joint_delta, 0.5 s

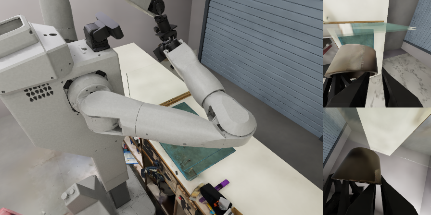R joints -90 -49 79 128 112 37 -15, 431 82 699, 21 82 -53, -94 2 -35, 10. L joints -8 172 16 -118 -81 -6 -34, 508 74 720, 32 -24 -92, 94 -1 34, 29. Camera -111 -728 1214, 41 60 -68, 82 -57 0

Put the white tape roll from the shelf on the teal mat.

R489477527508483499516490 L585482494506497483413501
